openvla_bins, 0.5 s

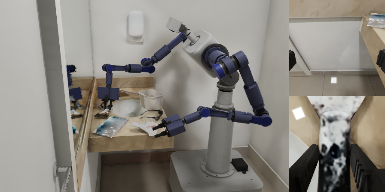R -260 84 2003, -6 99 10, -97 -8 23, 30. L 63 194 1519, -93 37 2, -11 -33 94, 82. Camera 794, 0 -94 -34

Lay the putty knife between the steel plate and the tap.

127 136 131 128 128 128 0 128 128 128 128 128 128 255
